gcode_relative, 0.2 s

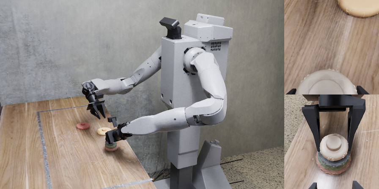R 587 70 161, -17 80 -58, 98 20 -1, 31. L 567 166 67, 18 -80 -57, -98 -21 -1, 51. Base. Camera 1016 1689 903, -36 -87 -34, -92 39 0

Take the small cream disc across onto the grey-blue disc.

T1 G91 G1 X0.0 Y0.0 Z0.0 A0.0 B0.0 C0.0 S30.3
T2 G91 G1 X0.4 Y0.4 Z-2.8 A0.1 B0.2 C0.1 S90.0
